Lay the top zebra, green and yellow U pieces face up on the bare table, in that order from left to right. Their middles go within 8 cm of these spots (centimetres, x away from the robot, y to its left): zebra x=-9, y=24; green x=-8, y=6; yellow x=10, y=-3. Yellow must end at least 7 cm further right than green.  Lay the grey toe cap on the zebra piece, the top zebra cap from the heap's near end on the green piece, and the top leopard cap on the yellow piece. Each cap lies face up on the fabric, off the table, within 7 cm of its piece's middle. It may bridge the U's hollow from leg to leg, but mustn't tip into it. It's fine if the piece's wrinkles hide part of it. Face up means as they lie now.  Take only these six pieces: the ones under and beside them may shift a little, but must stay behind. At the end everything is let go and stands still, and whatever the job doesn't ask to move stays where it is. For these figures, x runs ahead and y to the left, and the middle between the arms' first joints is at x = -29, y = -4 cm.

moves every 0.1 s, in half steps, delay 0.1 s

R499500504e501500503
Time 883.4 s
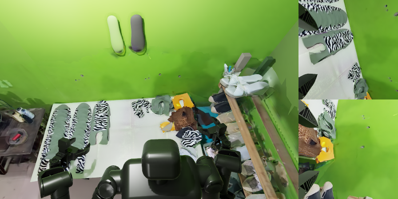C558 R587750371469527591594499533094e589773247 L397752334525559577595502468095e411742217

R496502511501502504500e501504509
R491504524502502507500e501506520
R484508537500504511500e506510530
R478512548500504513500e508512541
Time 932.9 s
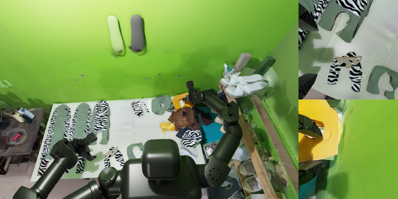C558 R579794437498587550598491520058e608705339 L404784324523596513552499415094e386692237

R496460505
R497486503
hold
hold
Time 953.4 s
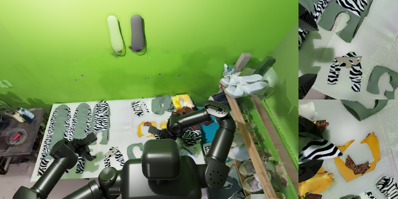C558 R509801353481594527543483589051e590700346 L404785324523596513552499415094e386692237

R349514458487540512490e394588523
R374510448483540506490e404582508
R397506443482536502490e415572499
R420504445483528500490e431560492
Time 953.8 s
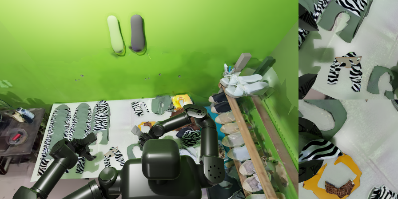C558 R482803343484596523567494574051e570715350 L404785324523597513552499415094e386692237

R444502454485520499490e450544490
R470500472490514498490e470526494
R487500489496506501490e489510496
R496500501
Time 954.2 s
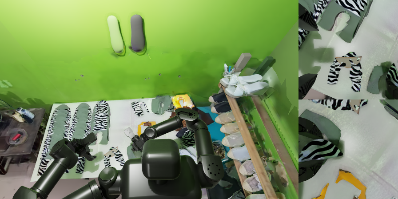C558 R475803337487598517574498567051e562722349 L404785324523597513552499415094e386692237

hold
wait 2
R502516501
R504532501500504500490
R507530498
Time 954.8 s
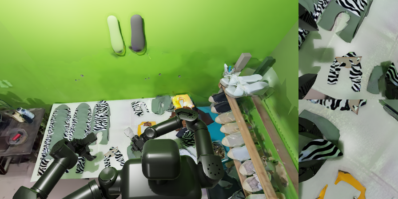C558 R475805337486598517574499567051e562723349 L404785324523597513552499415094e386692237

R505520498
R502510501500500500514
R502506501500500500512
R500502500500500500509
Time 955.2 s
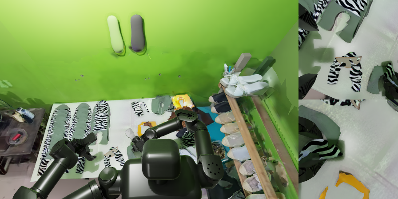C558 R475808337486598517575499566058e562725348 L404785324523597513552499415094e386692237

hold
hold
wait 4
R501474498500500500509
R503448497500500500509
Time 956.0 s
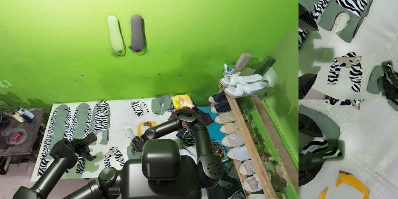C558 R476807336487598517575499566063e562723349 L404785324523597513552499415094e386692237

R500414500502500501531
R501398498502500501527
R496432499501498503519
R497478503501498503508e501472504
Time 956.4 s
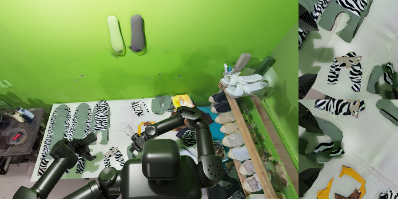C558 R476791336487598517575499566093e563718350 L404785324523597513552499415094e386692237

Re499482502
R503498503
hold
hold
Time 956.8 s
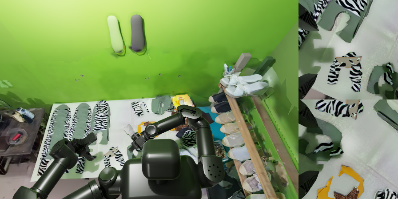C558 R476791336487598517575499566095e564715350 L404785324523596513552499415094e386692237

hold
hold
hold
hold
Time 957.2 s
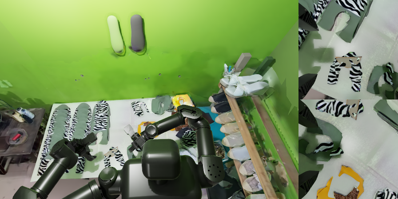C558 R476791336487598517575499566095e564715350 L404785324523596513552499415094e386692237

hold
hold
hold
hold
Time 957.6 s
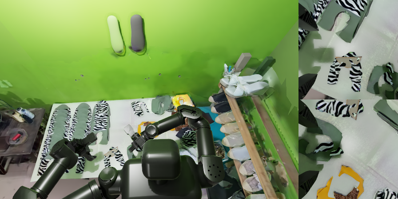C558 R476791336487598517575499566095e564715350 L404785324523596513552499415094e386692237

hold
hold
hold
hold
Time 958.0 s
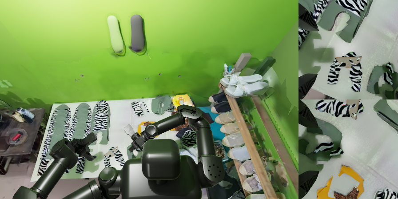C558 R476791336487598517575499566095e564715350 L404785324523596513552499415094e386692237

done
